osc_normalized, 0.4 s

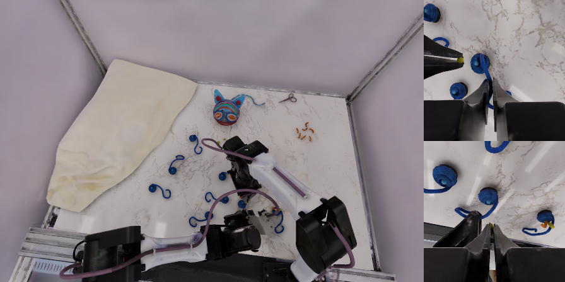R 229 -140 74, -10 -2 -99, 37 -93 -2, 4. L 182 -130 39, 62 -47 -63, -78 -50 -39, 5. Camera 54 -30 864, 44 2 -90, 6 -100 1

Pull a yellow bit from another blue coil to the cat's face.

[0.018, 0.001, 0.022, 0.002, -0.020, -0.024, 1.00, 0.000, 0.000, 0.000, 0.000, 0.000, 0.000, 0.28]
